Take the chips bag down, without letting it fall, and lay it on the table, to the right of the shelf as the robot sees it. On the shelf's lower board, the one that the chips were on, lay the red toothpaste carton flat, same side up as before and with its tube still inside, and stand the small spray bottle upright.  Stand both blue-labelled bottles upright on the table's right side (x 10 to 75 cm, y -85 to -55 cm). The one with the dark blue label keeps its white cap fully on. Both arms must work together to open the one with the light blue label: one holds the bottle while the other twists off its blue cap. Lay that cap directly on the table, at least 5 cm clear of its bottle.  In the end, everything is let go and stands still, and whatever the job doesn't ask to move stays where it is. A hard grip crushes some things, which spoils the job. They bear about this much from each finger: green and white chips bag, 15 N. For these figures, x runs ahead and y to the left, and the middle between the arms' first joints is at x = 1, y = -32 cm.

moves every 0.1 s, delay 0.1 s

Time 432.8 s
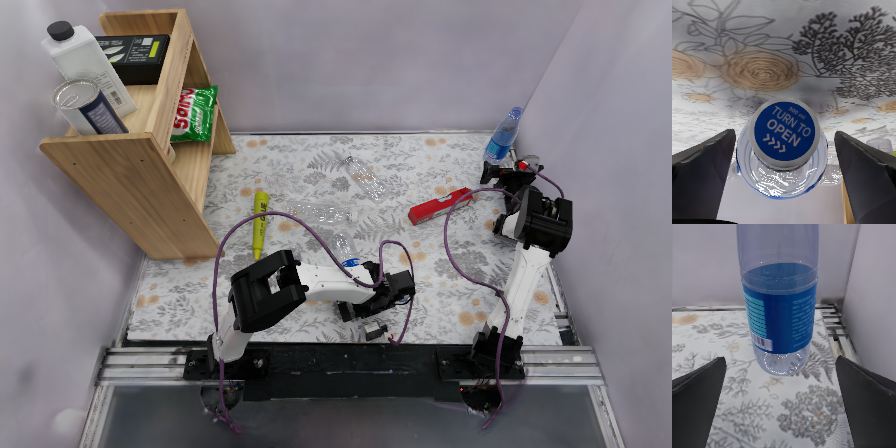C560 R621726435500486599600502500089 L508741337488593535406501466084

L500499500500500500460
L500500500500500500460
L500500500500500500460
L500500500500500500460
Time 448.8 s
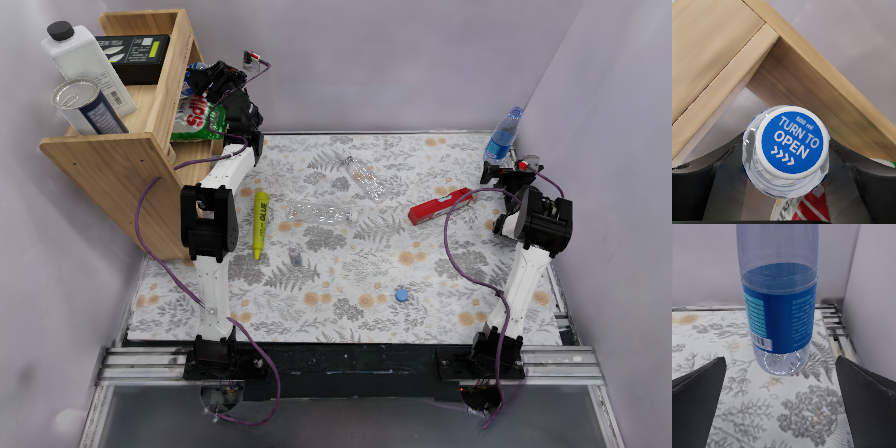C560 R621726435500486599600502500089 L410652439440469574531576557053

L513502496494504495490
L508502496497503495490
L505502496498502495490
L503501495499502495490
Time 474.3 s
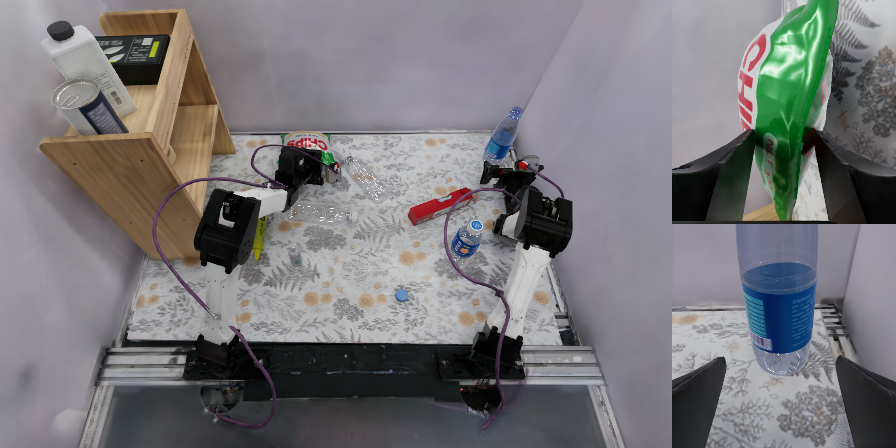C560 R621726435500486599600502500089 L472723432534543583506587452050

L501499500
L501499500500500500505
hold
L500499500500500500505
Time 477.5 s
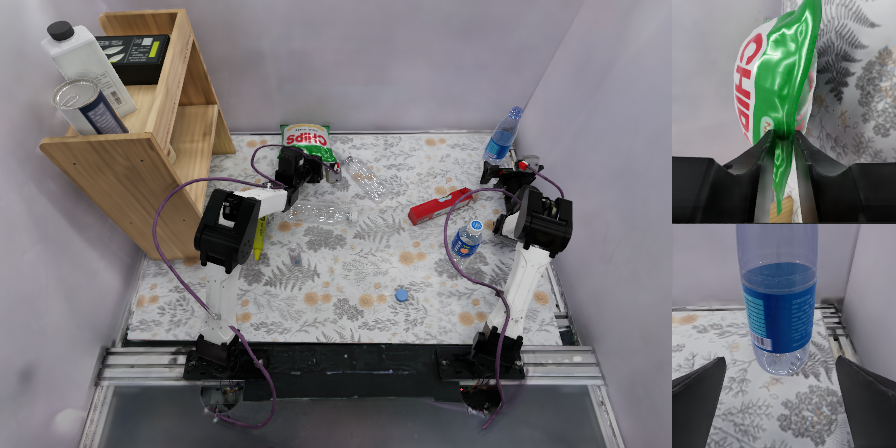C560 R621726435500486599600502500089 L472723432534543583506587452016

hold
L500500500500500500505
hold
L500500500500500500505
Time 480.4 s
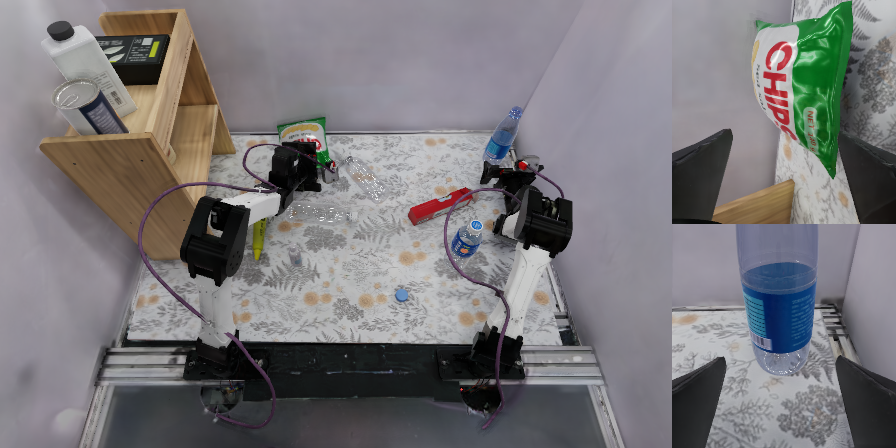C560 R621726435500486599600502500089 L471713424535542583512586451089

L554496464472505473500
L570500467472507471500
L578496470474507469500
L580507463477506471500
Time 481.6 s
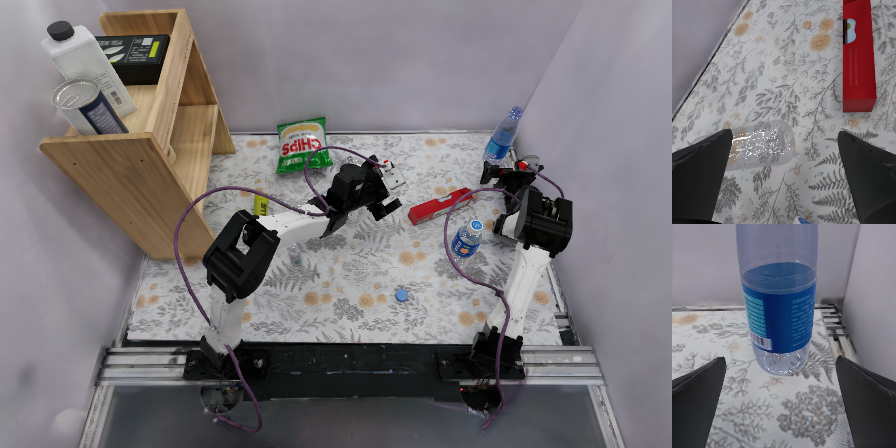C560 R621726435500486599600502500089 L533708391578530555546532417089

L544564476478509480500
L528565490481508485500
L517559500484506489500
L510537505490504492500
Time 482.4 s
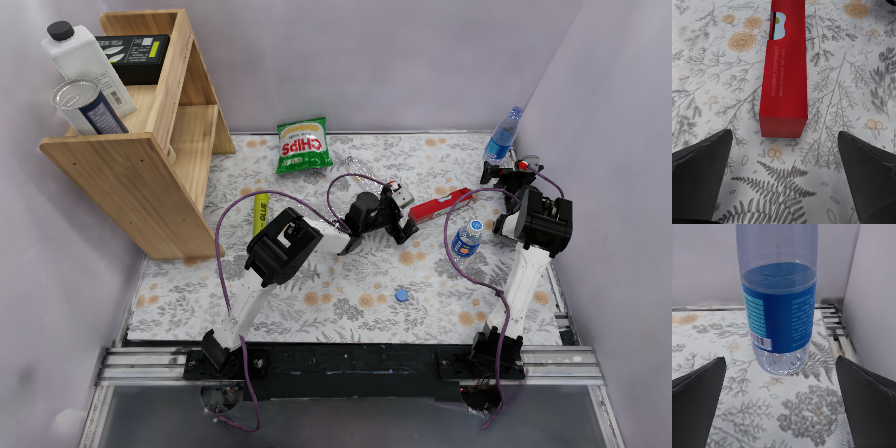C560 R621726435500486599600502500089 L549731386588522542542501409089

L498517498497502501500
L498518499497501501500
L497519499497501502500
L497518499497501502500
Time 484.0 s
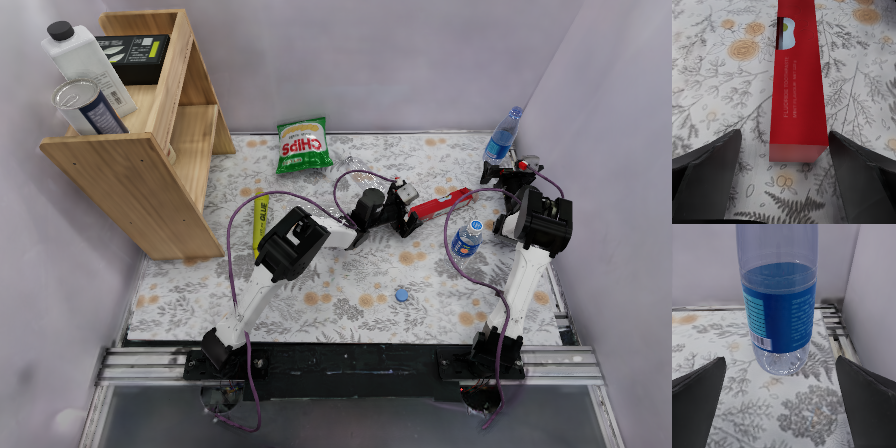C560 R621726435500486599600502500089 L555736391589521540541499409074

L524513503498499503500
L515511500498499503500
L510508501499498502500
L506507500
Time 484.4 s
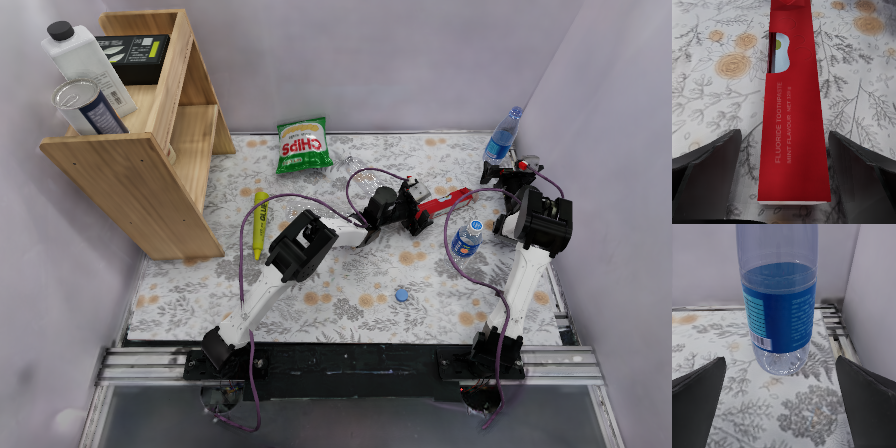C560 R621726435500486599600502500089 L563737393590521538540499408074

L504507499499498502500
L502507498499498502500
L502506498499498502500
L502506498
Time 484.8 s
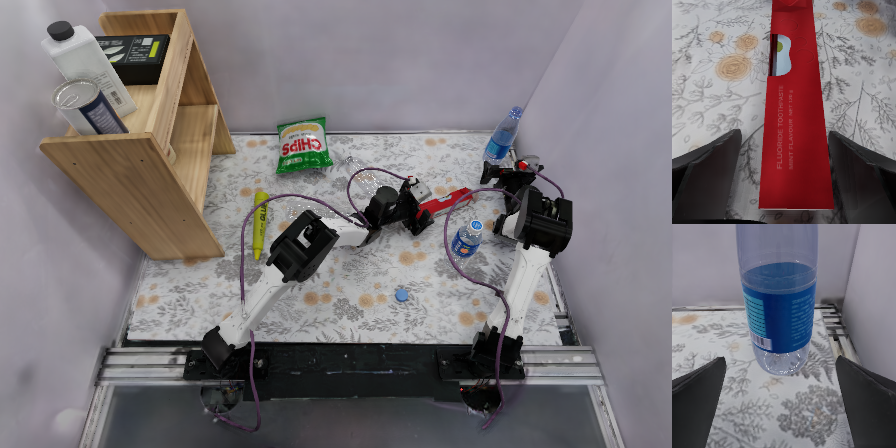C560 R621726435500486599600502500089 L563738394590521539540499408074

L502506498
L502505498
L502504498
L501502499
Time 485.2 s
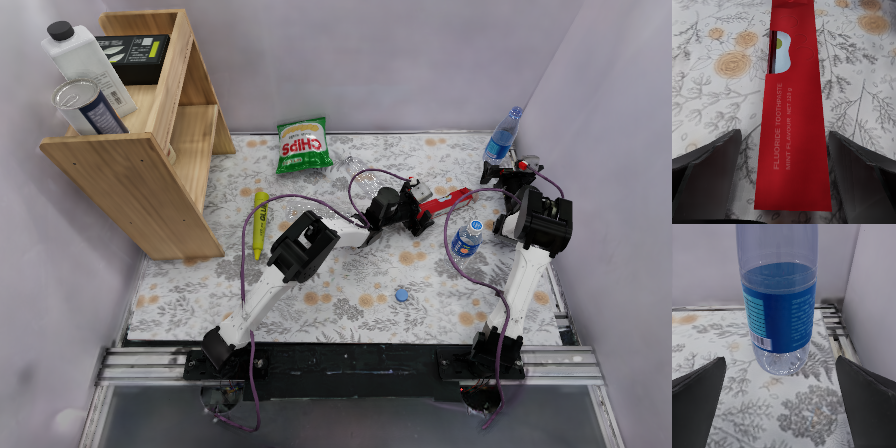C560 R621726435500486599600502500089 L564739393589522540541499409074

hold
hold
hold
hold
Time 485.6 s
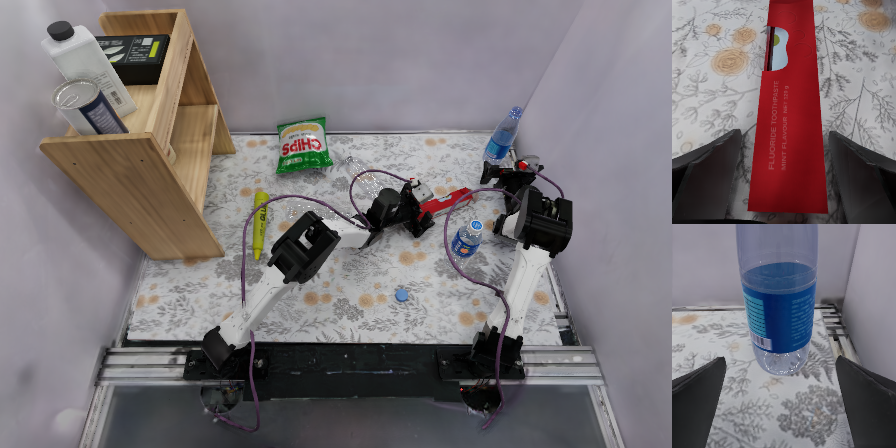C560 R621726435500486599600502500089 L564739393589523540542499409074

L500499500500501500460
L500499500500501500460
L500499500500501500460
L500501499500500500462
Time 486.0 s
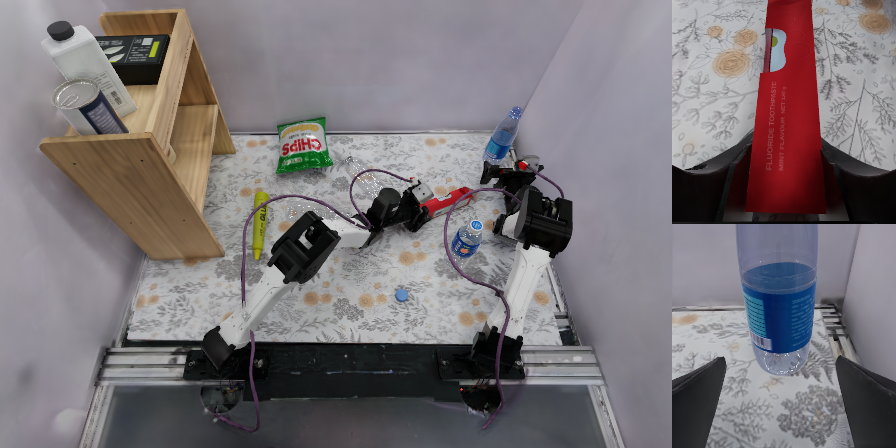C560 R621726435500486599600502500089 L564739393588523541542499409039

L501501498500501500462
L500501498500500500462
L499499500
L499497500499500501490
L496489502499498501490
L494481503499496501490
L485465506499489501490
L475450509499483500490
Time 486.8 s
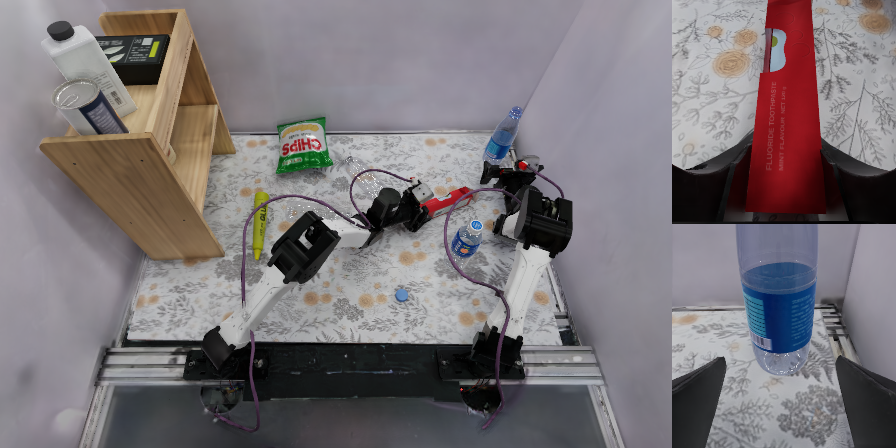C560 R621726435500486599600502500089 L564739393588523541542499409039

L456437514500472500490
L443425520503464498490
L431418523506457496490
L423415523508454495490
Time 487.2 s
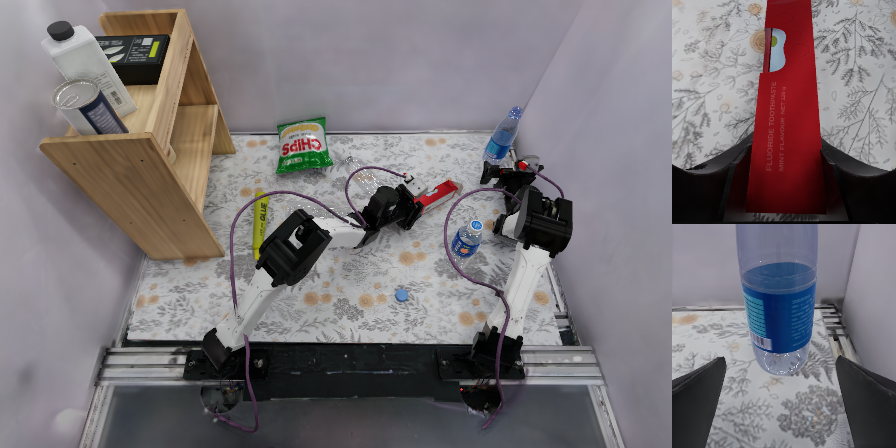C560 R621726435500486599600502500089 L553733394575532557561499421039

L417417521508454494490
L413423518508455495490
L410429517507457496490
L406434517506459497490
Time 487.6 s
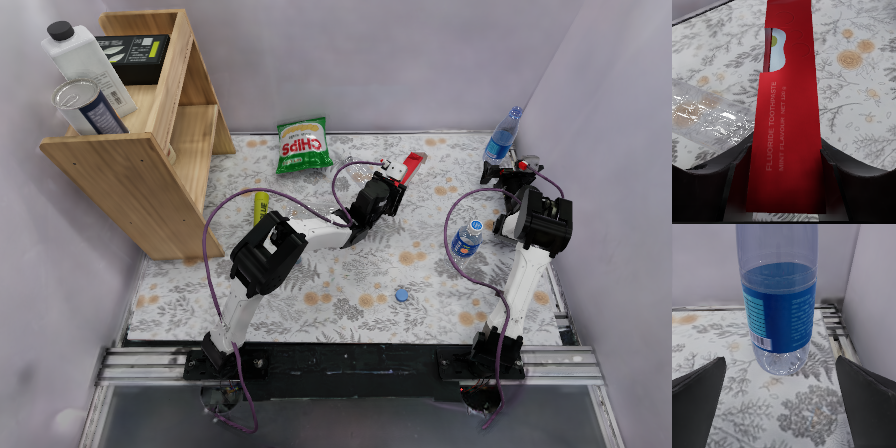C560 R621726435500486599600502500089 L532716397547530583586503450039

L402438517506460497490
L399440515506460497490
L400443512506461497490
L401446509505462498490
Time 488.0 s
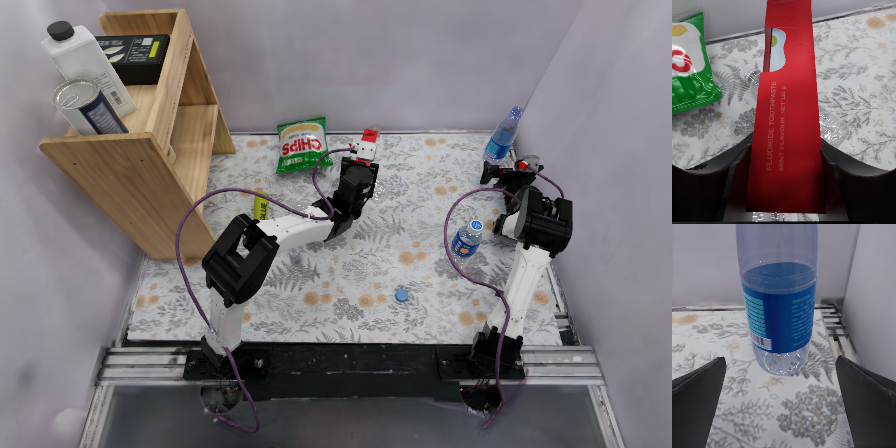C560 R621726435500486599600502500089 L508702403516527595598504483039

L401449506505463498490
L400450505505463499490
L401449504506463498490
L402446503507462498490
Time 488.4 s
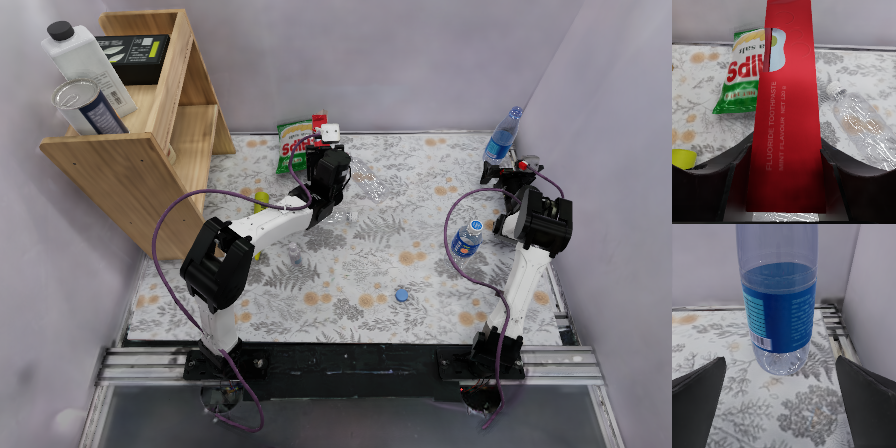C560 R621726435500486599600502500089 L482693406484527595599507515039

L408446502509463497490
L413449499510463497490
L426457496510468497490
L439464495509472498490
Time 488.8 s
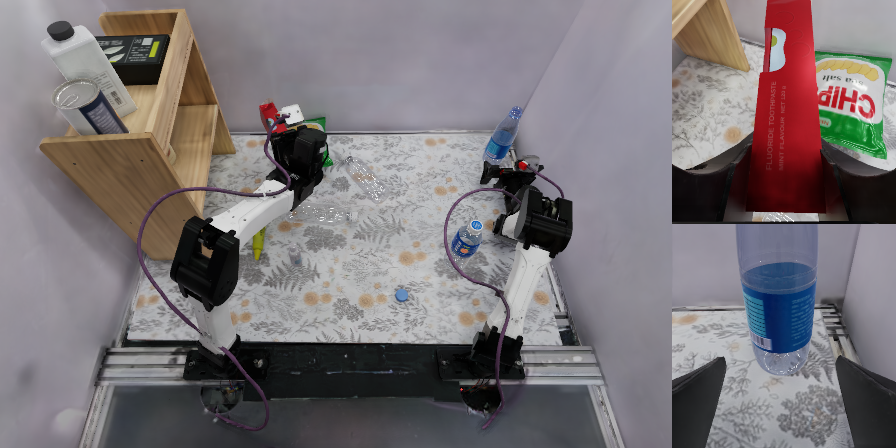C560 R621726435500486599600502500089 L458685410454524585589506546039

L457472495507480498490
L470477496506486499490
L481484496505490499490
L486488495504493500490
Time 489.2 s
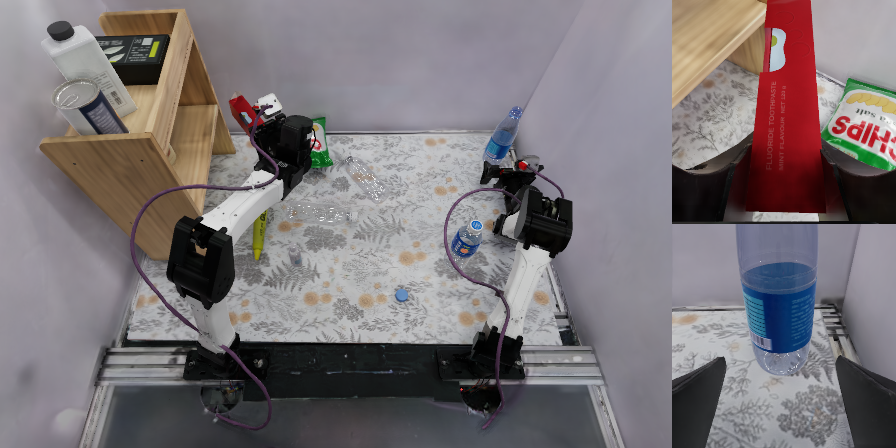C560 R621726435500486599600502500089 L447679410441521578580502560039

L488489496504494500490
L489488496504494500490
L489489496504494500490
L489489496504494500490
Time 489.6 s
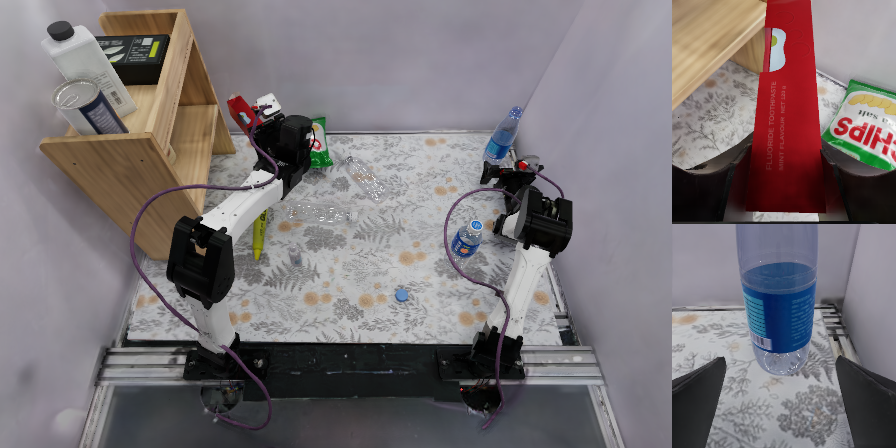C560 R621726435500486599600502500089 L447679410440521578580502561039

L490489497503495500490
L492490498503496500490
L496491499503498499490
L499492499
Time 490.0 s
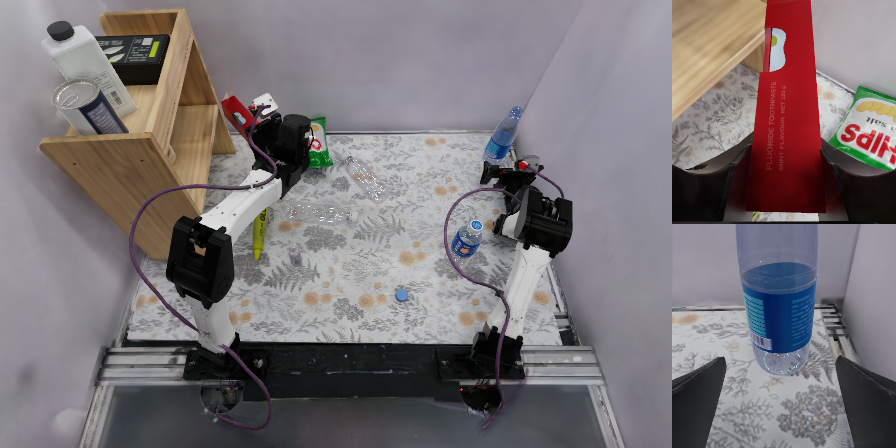C560 R621726435500486599600502500089 L444679409437520575577502564039

L501493499
L501494500
L501494500
L501494500
L501494499
L501495499
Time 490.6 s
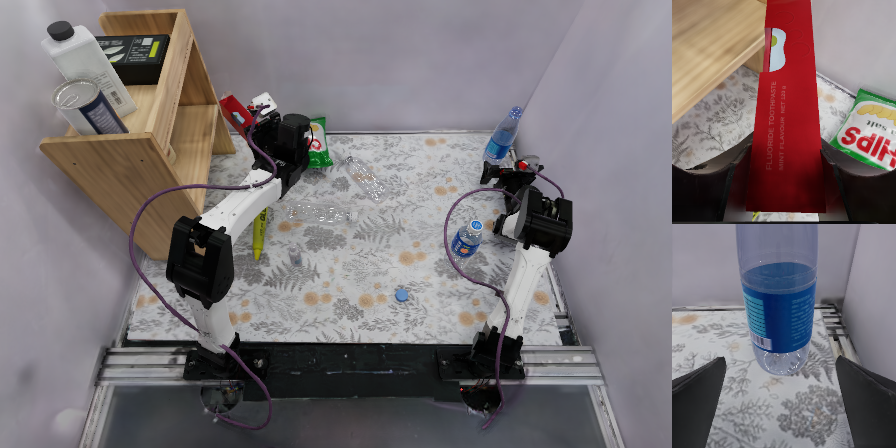C560 R621726435500486599600502500089 L444678409436519575576501565039

L501496499
L501498500
hold
L502502501
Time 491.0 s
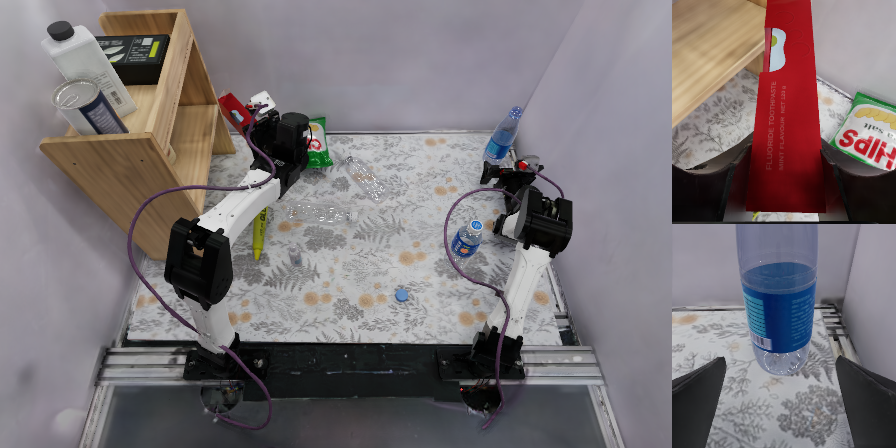C560 R621726435500486599600502500089 L444676409436518575576500565039

L502502501
L502502501
L501503501
L501503501
L501503501
L501503501
L501503501
L501503500
L501502500
L501502500
L501502500
L495503499499497501490
L490504498499494501490
L476506496499487501490
L461509495498479501490
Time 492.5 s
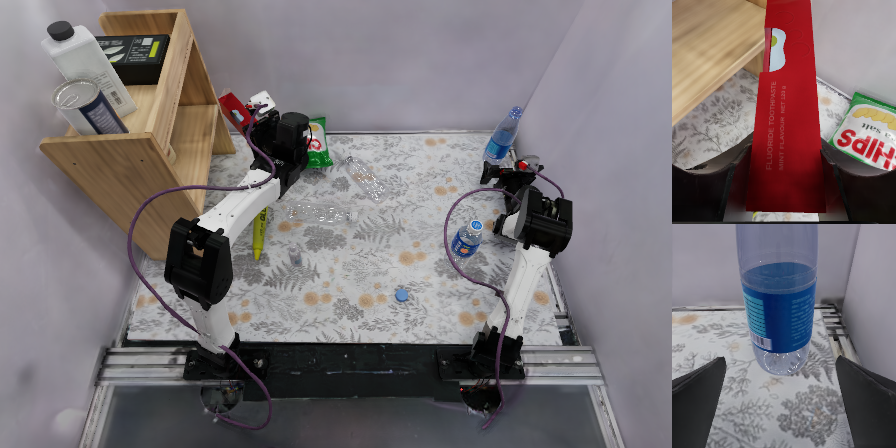C560 R621726435500486599600502500089 L444676409437519575576498565039

L445512497498472502490
L435519500497468503490
L436524504495472503490
L439524508495476503490
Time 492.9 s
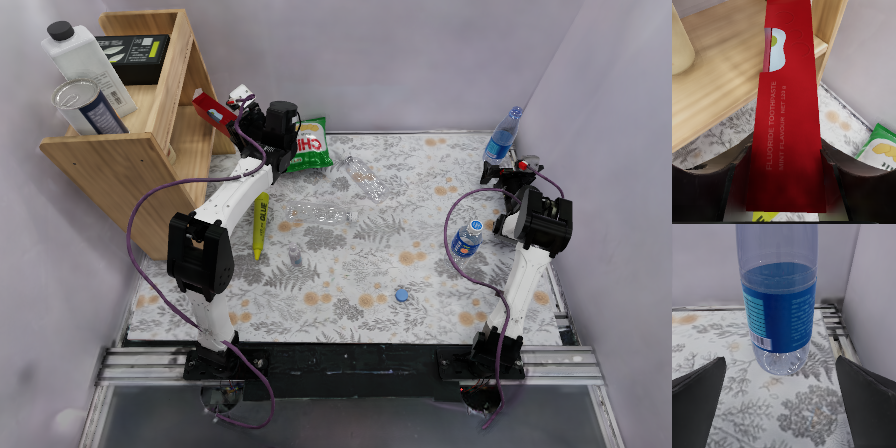C560 R621726435500486599600502500089 L430675411422518560560493580039

L446521511495484503490
L450517515496490504490
L455516514496494504490
L460515517496498504490
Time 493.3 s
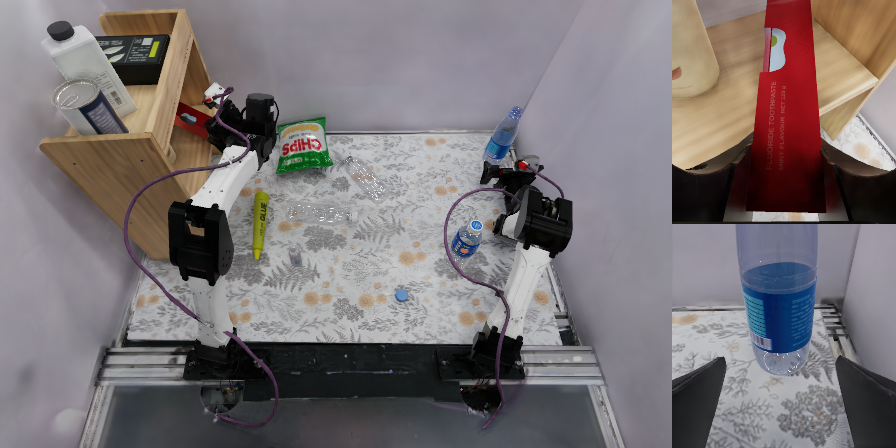C560 R621726435500486599600502500089 L413678415414518547547494588039

L464517517494500503490
L467519517493501502490
L471523516491501501490
L474522515491500500490
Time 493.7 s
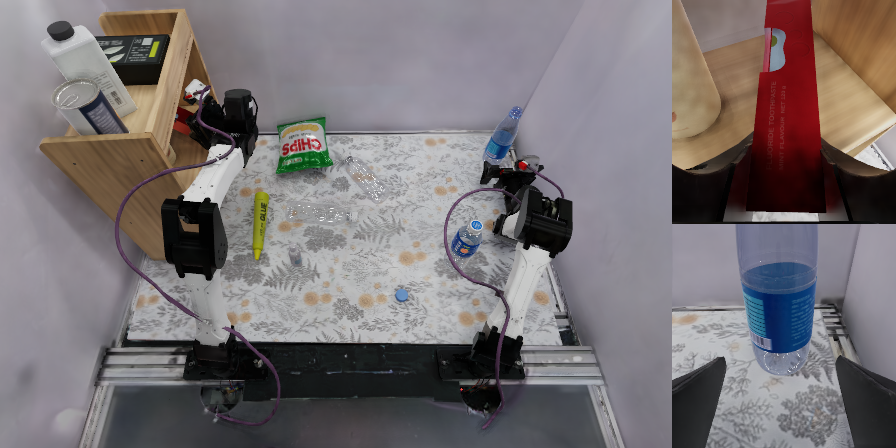C560 R621726435500486599600502500089 L402680419412518545544494589039

L481519512492500499490
L487519507492500498490
L492519503492500498490
L495519502493500499490
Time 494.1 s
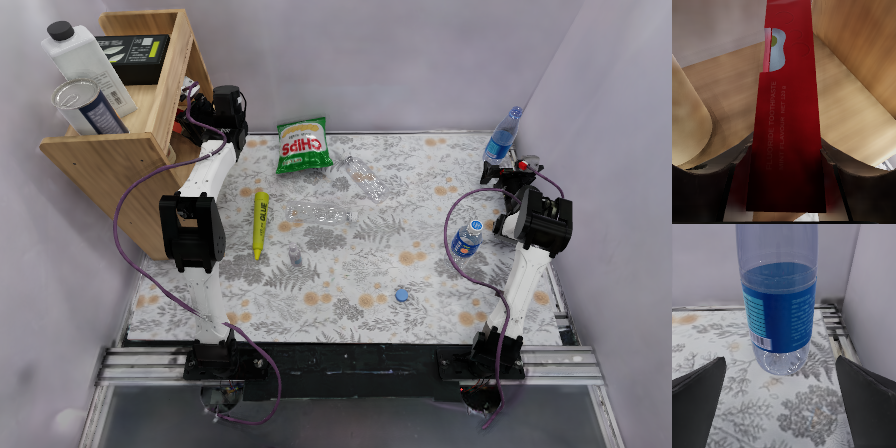C560 R621726435500486599600502500089 L396681422412520544544495590039

L496519501494500499490
L496518501494500500490
L496517500494499500490
L496517500494499500490
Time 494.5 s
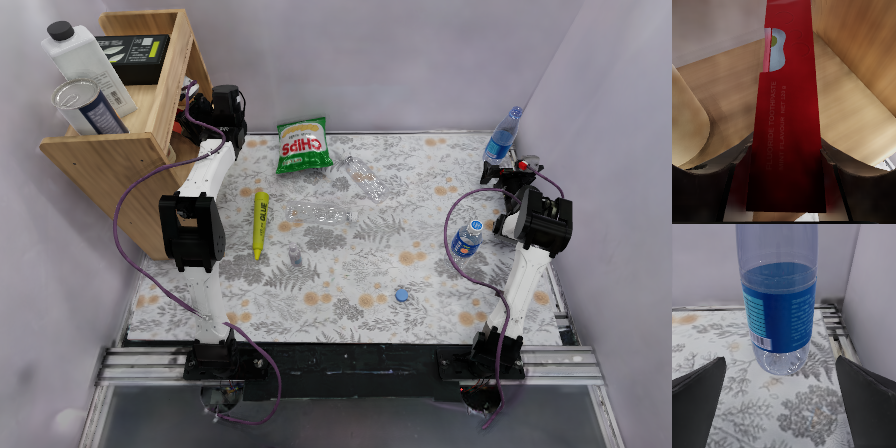C560 R621726435500486599600502500089 L396682423413521545545495589039

L496515500495499500490
L497510500497499500490
L499503499
hold
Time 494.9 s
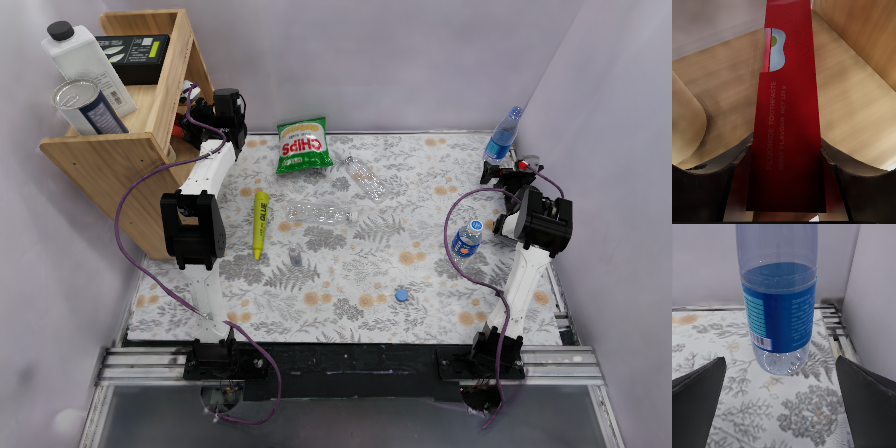C560 R621726435500486599600502500089 L395686423413523543544499590039

hold
L500499499500500500528
L500499499500500500528
L500499499500500500527
hold
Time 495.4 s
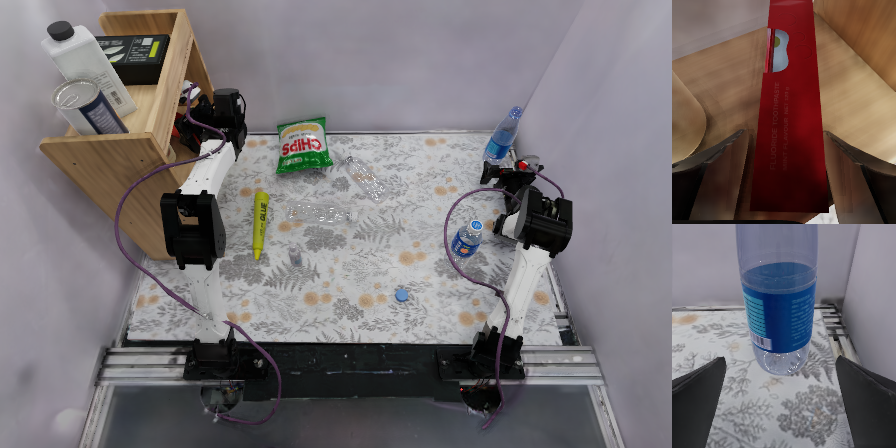C560 R621726435500486599600502500089 L395686423413523543544499590064

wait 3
L501500498
L503500497
L509499493500499500500
L515499489
L525498484
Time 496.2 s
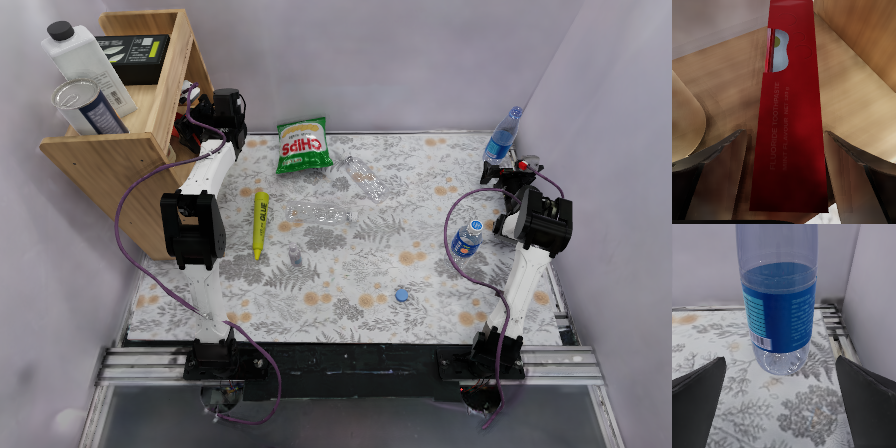C560 R621726435500486599600502500089 L395686422413523543544498590065

L532497478498500501500
L543493473497502502500
L548489469497504502500
L551482466496507502500
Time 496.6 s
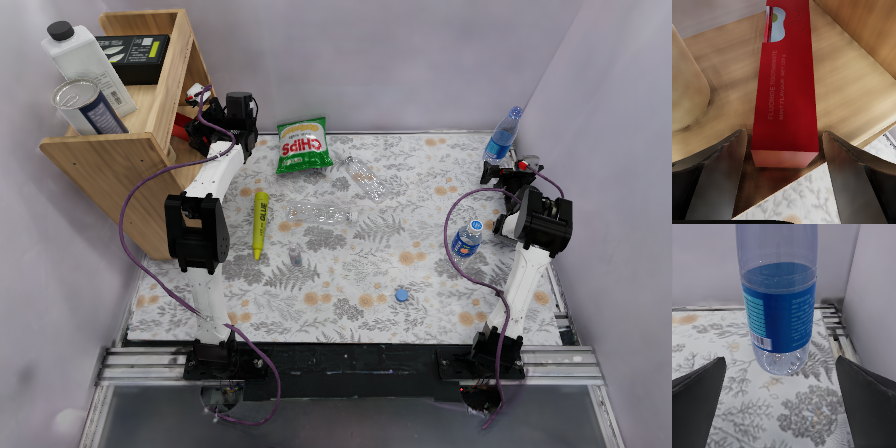C560 R621726435500486599600502500089 L404685419413523544545499589065

L552478464495510503500
L554472460495513503500
L555470457495516504500
L554476447495517503500
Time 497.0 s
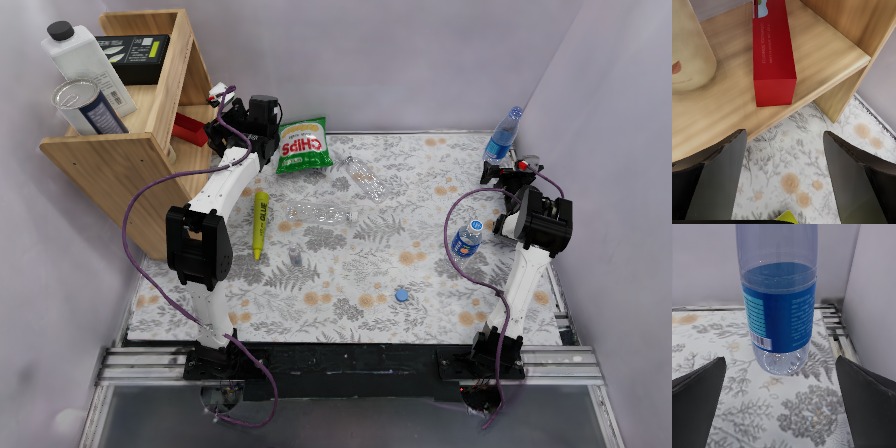C560 R621726435500486599600502500089 L422677411419523555556498583065

L553483439495518502500
L550496431495518500500
L549506428496518498500
L547519429497518497500
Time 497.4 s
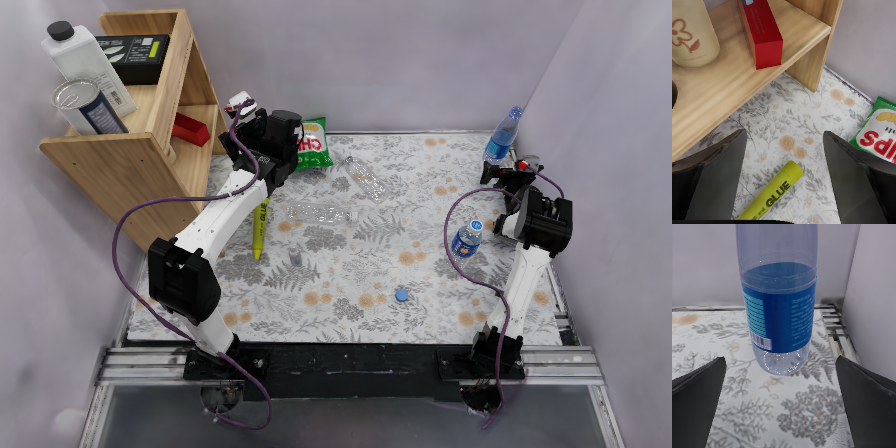C560 R621726435500486599600502500089 L439668393432523570571497570065

L545528431498519497500
L543538435499519497500
L542543438500520497500
L537552444501519497500
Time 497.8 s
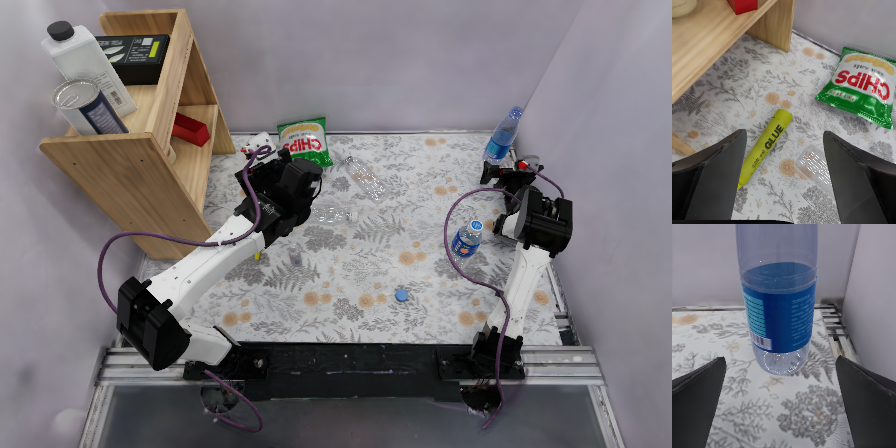C560 R621726435500486599600502500089 L455673372451525584585492552065

L533558449501518497500
L525567456501515498500
L522571462502513498500
L516576467501511498500
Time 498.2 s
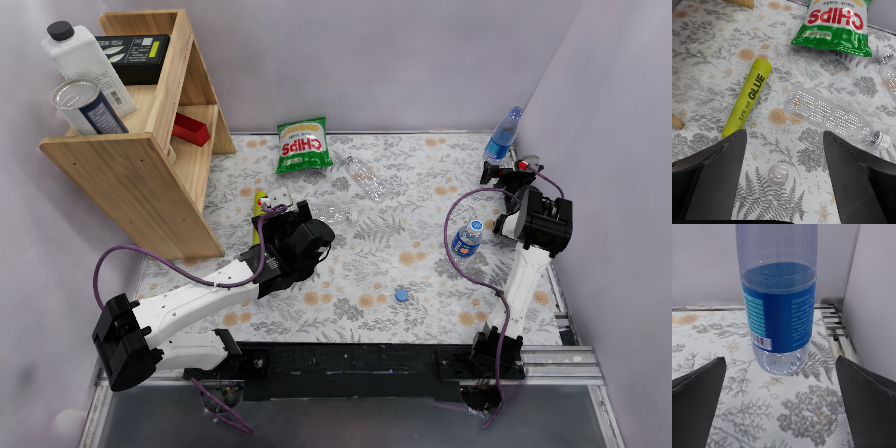C560 R621726435500486599600502500089 L465691355471527592594491532065

L513577470501510498500
L508573475501508499500
L506571477501507499500
L502563482500505502500
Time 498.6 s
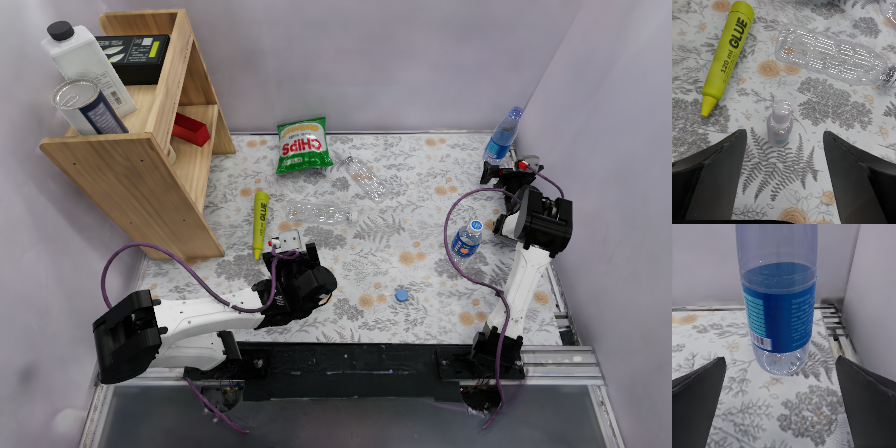C560 R621726435500486599600502500089 L469714345483530594598493520065

L498555484500504503500
L495537489501502503500
L493527491501501504500
L492515495501500504500
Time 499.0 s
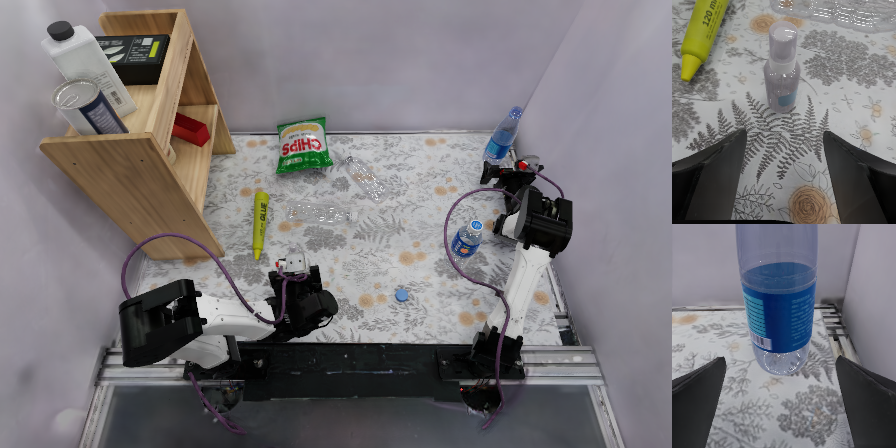C560 R621726435500486599600502500089 L469730341487532594599496515065

L492509496502500504500
L490507497501500504500
L489507496501500505500
L489508496501500506500
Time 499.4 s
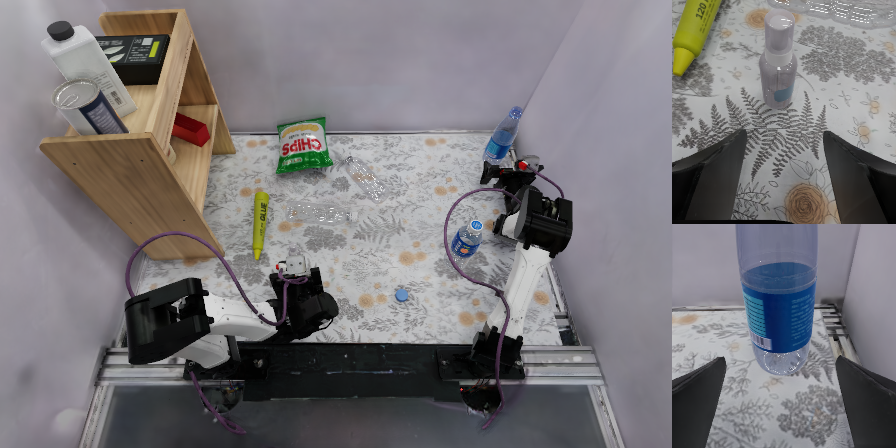C560 R621726435500486599600502500089 L470731341488531594599494514065

L489507496501500506500
L490506497501500506500
L493504498500499505500
L497502499500500503500
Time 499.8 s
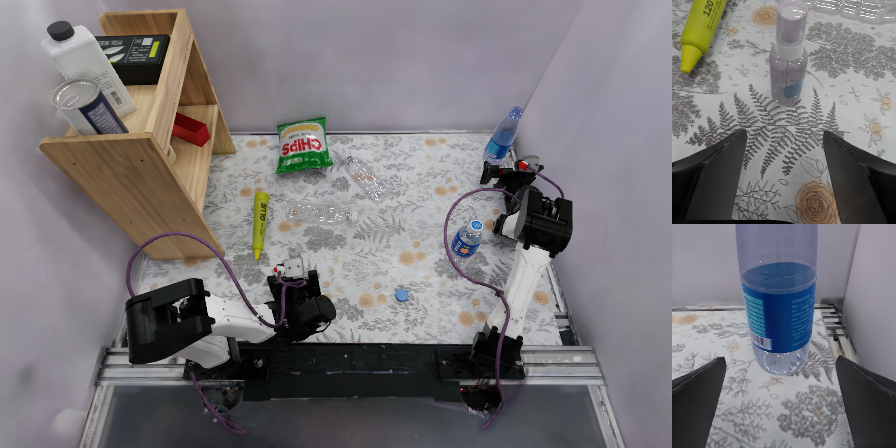C560 R621726435500486599600502500089 L468733340487530594599497514065

L498501499
hold
hold
L503499503500501500500
L506498506500502499500
